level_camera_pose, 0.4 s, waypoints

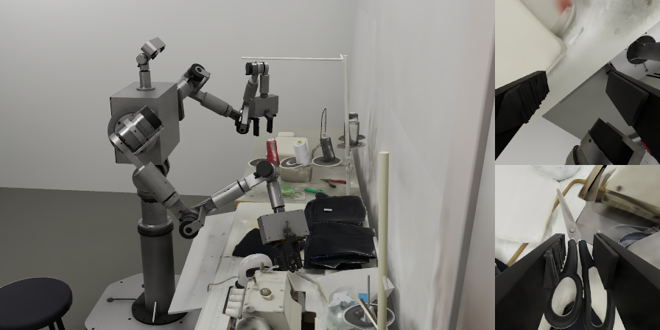R 137 819 1360, 22 77 -60, -94 -1 -35, 32. L 71 670 2291, -2 100 2, -76 0 -65, 72. Camera 884, 0 34 94, 100 0 0
R534705590522577440406499465032 L518668823498600502424500435072

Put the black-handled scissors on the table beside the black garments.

R546690614553571454434501425000 L518667823498600502424500435072
